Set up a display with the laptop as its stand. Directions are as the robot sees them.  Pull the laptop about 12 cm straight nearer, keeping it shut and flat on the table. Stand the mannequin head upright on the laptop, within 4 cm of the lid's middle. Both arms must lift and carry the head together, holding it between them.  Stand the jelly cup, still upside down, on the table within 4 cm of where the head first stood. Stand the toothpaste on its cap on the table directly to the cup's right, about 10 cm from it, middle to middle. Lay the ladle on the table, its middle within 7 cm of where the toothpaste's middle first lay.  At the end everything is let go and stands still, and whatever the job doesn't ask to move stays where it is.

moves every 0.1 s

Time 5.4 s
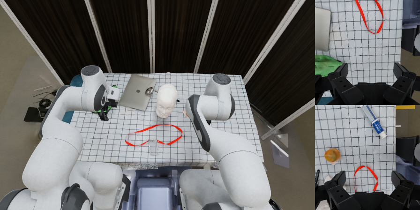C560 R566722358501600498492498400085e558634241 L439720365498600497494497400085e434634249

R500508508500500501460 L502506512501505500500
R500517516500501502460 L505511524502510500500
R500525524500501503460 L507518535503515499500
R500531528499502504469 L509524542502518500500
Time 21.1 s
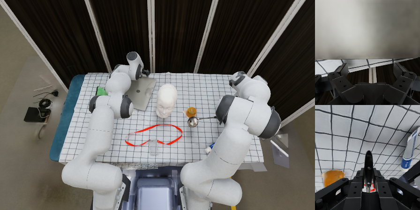C560 R608771384448580470529483406015e585648325 L473793495511594534404500529085e447700363

R510511462504485498490 L497505503
R507509472504488499490 L498502502
R507511471505488499490 L499500502
R508514470505487499490
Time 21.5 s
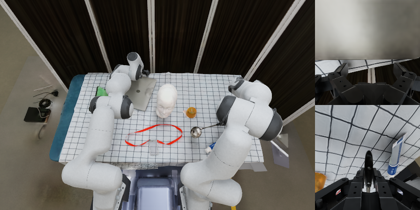C560 R610773375452580464538483409015e585647323 L473794496510593534404500528085e447701364

R509516469505487499490
R507521476504489499490
R506524484504492499490
R504522493504494499490
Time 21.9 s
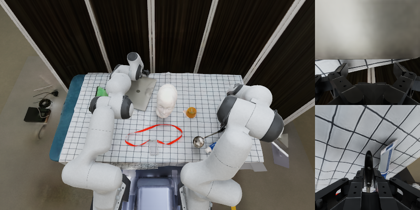C560 R611779365456581460548483414015e585646321 L473794496510593535404500528085e447702364

R504522499504496499490
R504522504504497500490
R504522506503498500490
R504520507503498500490
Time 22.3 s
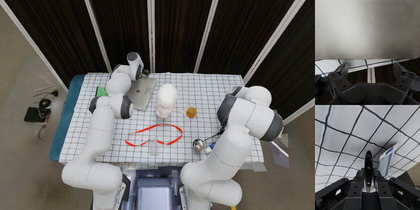C560 R611783363457581460549484414015e585646322 L473794496510593535404500528085e447702364

R504519508503498500490
R504519509503498500490
R503519510503499500490
R503519510503499500490
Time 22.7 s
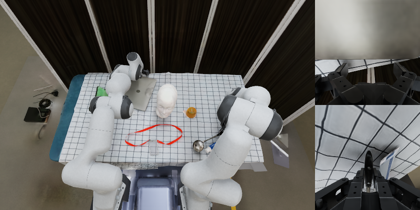C560 R612786363458581460549483415015e586648323 L472794496510593535404500528085e447702364

R503517510503499500490
R502514511504499500490
R502512512504499501490
R502510512504499501490
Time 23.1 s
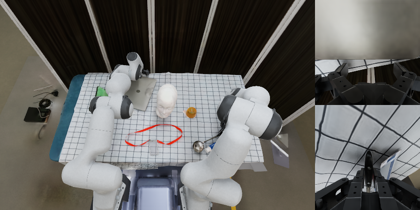C560 R612787362458581460549483415015e586648324 L472794496510593534404500528085e447702364

R502509511504499501490
R502509512503499501490
R501508511
R501506509
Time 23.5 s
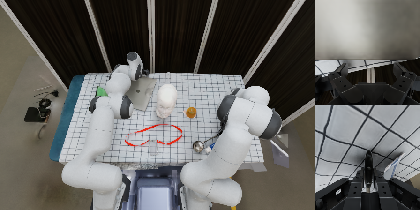C560 R612789364458582461550485415015e586649325 L472794496510593534404500528085e447702364

R502504507
R502502504
R501500502
hold
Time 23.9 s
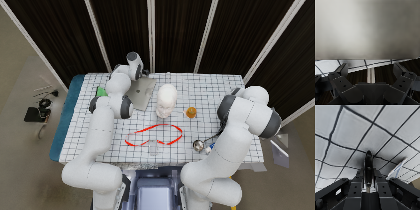C560 R613790366458582462550486415015e587651326 L472794496510593534404500528085e447702364

R499498499
R499498499
R499498498
R499498498
R499498498
R499498498
R499498498
R499498498
R499498498
R499498498
R499498498
R499498499
R499498499
hold
L499500495498500501500
L498501491495500501500
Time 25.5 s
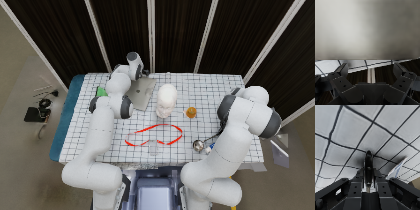C560 R612790365458582461550486415015e587651326 L473794495510594533404500528085e447701364

L498501486492500502500
L497501482491500503500
L496504478489499503500
L497506472486498504500
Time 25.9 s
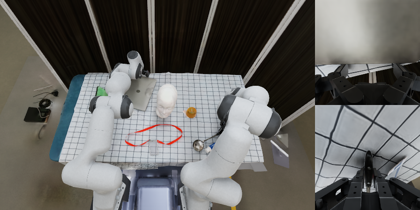C560 R612790366458582461550486415015e587650326 L473794492509596527405500530085e447701364

L497508472487497504500
L498509472488498504500
L497510470487498505500
L497511467486497505500
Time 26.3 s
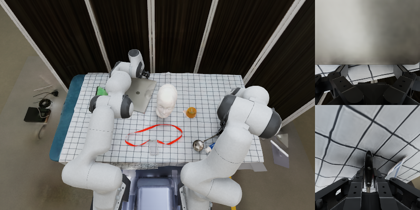C560 R612790365458582461550486415015e587650326 L473795487507598519405501530085e448699363

L497513465486497505500
L497515464487497505500
L497514462487496505500
L497514460487496505500
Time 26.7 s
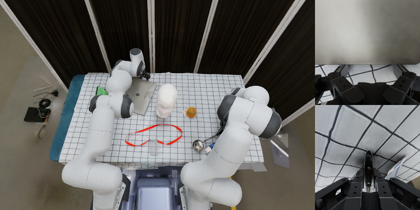C560 R612789365458582461550486415015e587650326 L474795483505599511405501531085e449698363

L496515456487496505500
L496516454487496505500
L496513453488496505500
L495513447487495505500e504467493
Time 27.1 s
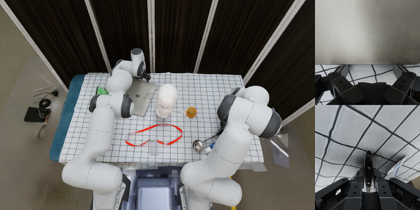C560 R612789365458582461550486415015e587650326 L474795479503600508405501531085e449696363

L496512441486495505500
L496513441487495505500
L495514443488495504500
L495515447490495504500
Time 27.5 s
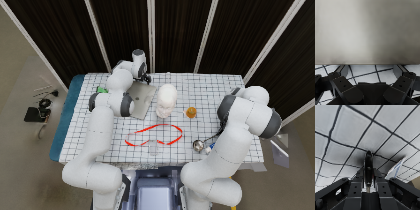C560 R612789365458582461550486415015e587650326 L475795473501600502405501532085e450691362

L493514450490495504500e503469491
L494513445490495504500e503464489
L494510446490495504500
L493508450491495503500e502467489
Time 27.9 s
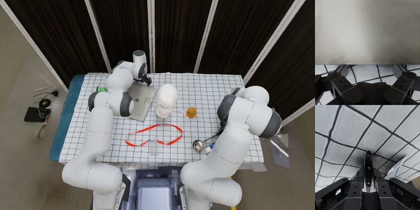C560 R612789365458582461550486415015e587650326 L476795469500600500405501532085e450688361

L492508450491494503500e502466489
L492508452492494503500
L492510457493494503500
L493506462494494503500
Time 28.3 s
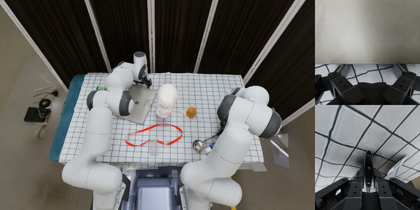C560 R612789365458582461550486415015e587650326 L476795464499600497405501532085e450683359

L492508461494494503500e502476491
L492508461494494503500
L492508466494495502500
L492506470495494502500e502484493
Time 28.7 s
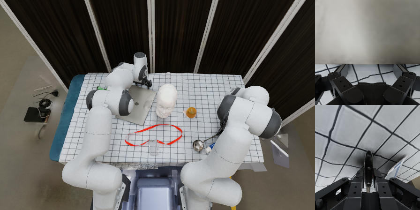C560 R612789365458582461550486415015e587650326 L476795461499600496405500532085e450681359

L492505471495494502500
L492507473495495502500
L500500500500500500500
L500500500
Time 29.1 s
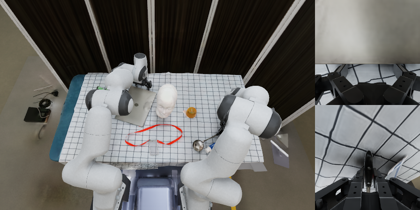C560 R612790365458582461550486415015e587650326 L476795459499600494405500532085e450680358

hold
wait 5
R500500500500500500514 L500486504
R500500500500500500513 L500471508
R500500500500500500513 L500471508
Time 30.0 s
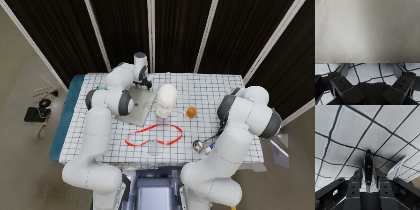C560 R612790365458582461550486415026e587650326 L477793459498600494405500532085e450679358

L499460504499495499500
R500499500 L499454499498491498500
L498460498498490498500
R501498500 L498466492496484497500
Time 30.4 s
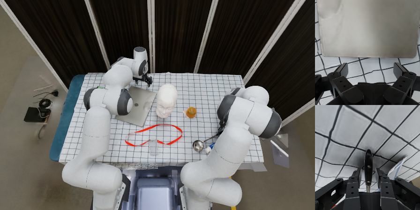C560 R612790365458582461550486415028e587650326 L478782458500600491404502529085e450675356

R501497500 L497473487495479496500
R504489503 L497480481493474495500
R506481505 L496482478493472495500
R505470507 L496483476492471495500
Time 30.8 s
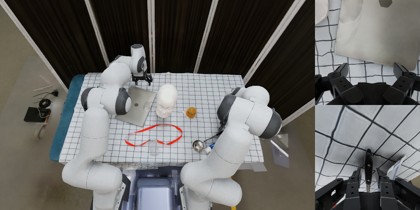C560 R613788366459583462550486415028e586649325 L479777453507598484401508508085e449671354

R504462507500501501500 L496482475492471495500
R499456508500503502500 L497481475492471495500
R494454508500504502500 L497480475492471495500
R483459513500507503500 L497480474492471495500
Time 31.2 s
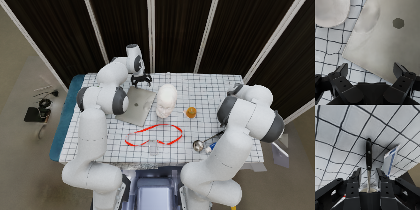C560 R613777368458583464548487413028e584645320 L479774446516596478402513483085e447666352

R473464518501510504500 L497480474492471495500
R474476516501509504500 L496484481494478496500
R467481518501511505500 L496484481494478496500
R462484520501513506500 L497484480494477496500
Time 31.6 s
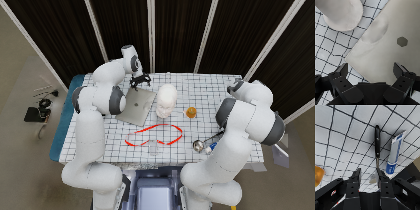C560 R608770373456584468542488410028e582642317 L480771441524594475407515466085e445661349

R467487516501511506500 L497487484495480497500
R464486518502512506500 L496485483495479497500
R461484521502513506500 L497484483495477497500
R467486518502512505500 L497486486496480497500
